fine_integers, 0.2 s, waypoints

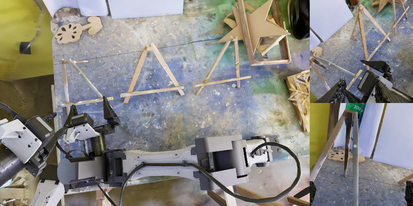R 199 178 198, 99 7 -9, 8 -98 18, 93. L 131 201 368, 56 -60 -57, -79 -59 -16, 33. Camera 52 16 820, 20 -3 -98, -15 -99 0
19889,17784,19795,22461,2850,20627,9334,13114,20089,36765,22411,-12367,12736,3300

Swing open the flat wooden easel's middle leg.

19912,17800,18973,22409,3081,20490,9400,13125,20086,36770,22408,-12367,12743,3286
